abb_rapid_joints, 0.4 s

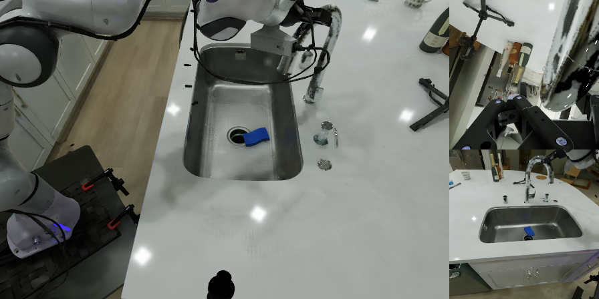R joints 9 30 -29 -77 50 164 -62, 857 -215 372, 89 -14 -44, -1 95 -32, 59. Camera 242 -605 744, 36 46 -81, 79 -61 0
MoveAbsJ [9.3,29.7,-28.8,-77.2,50.0,163.8,-61.6], vmax, fine, tool0;
g_MoveTo 58.8;

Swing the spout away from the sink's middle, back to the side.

MoveAbsJ [-7.3,39.0,-18.8,-59.8,55.1,154.4,-83.8], vmax, fine, tool0;
g_MoveTo 58.2;
